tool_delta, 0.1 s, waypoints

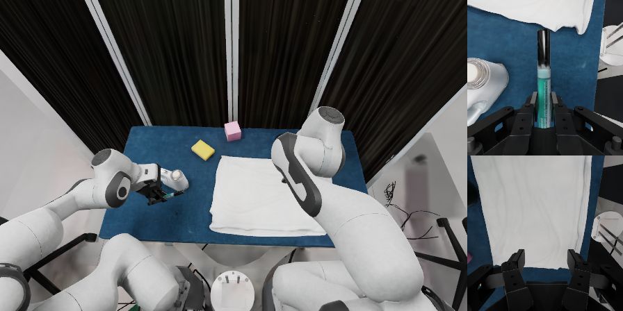R 178 843 445, -20 98 2, -5 1 -100, 55. L -291 996 416, 35 93 0, 13 -5 -99, 15. Camera 1147, -1 85 52, 100 1 0

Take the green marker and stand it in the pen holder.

R441471524499478498499 L563458499501518505485
